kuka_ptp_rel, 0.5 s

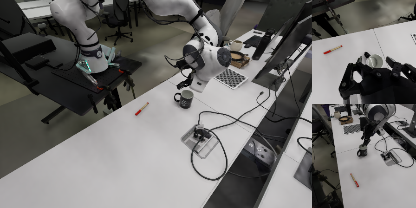R joints 2 52 -1 -82 24 105 24, 594 101 166, -44 37 -82, 58 81 6, 87. Camera 741 -531 681, -32 60 -73, 88 48 0

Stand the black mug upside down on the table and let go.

PTP_REL {A1 -1.20, A2 7.44, A3 0.06, A4 10.46, A5 1.04, A6 -4.61, A7 4.42}
